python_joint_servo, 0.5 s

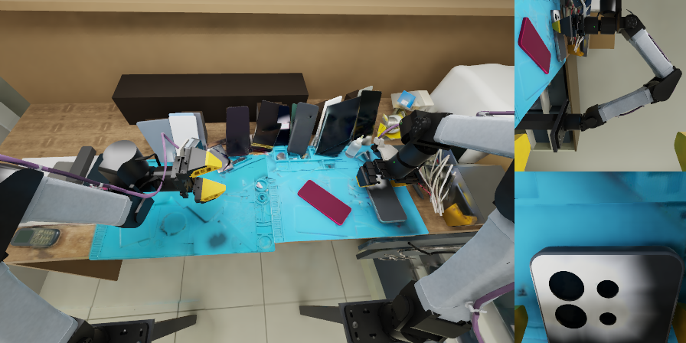R joints -18 114 73 -49 -3 -17, 339 -409 13, 2 5 -100, -1 -100 -5, 92. L joints -16 110 37 72 74 -91, 299 57 155, -1 -100 0, 2 0 100, 92. Camera 55 2 565, 53 -7 -85, -7 -100 4
right.servo_j([-0.309, 1.985, 1.280, -0.858, -0.057, -0.301])
right.gripper.move(0.092)
left.servo_j([-0.283, 1.917, 0.646, 1.265, 1.291, -1.581])
left.gripper.move(0.092)

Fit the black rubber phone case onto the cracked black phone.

right.servo_j([-0.325, 1.868, 1.130, -0.870, 0.014, -0.330])
right.gripper.move(0.093)
left.gripper.move(0.093)
